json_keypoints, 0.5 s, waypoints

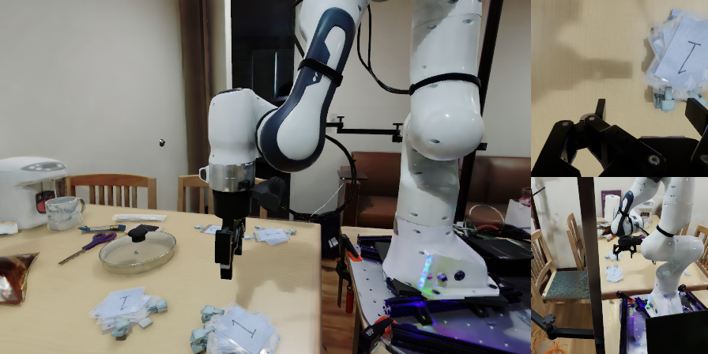R 402 128 111, 2 1 -100, -4 100 1, 88. Camera 257 609 417, 16 -96 -23, -99 -16 1
{"arm": {"points": [399.6, 126.5, 230.5, 404.0, 74.2, 109.8, 399.6, 182.3, 111.2]}}

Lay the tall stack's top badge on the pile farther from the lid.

{"arm": {"points": [415.0, 185.7, 234.6, 409.2, 131.5, 114.8, 420.1, 238.8, 114.3]}}
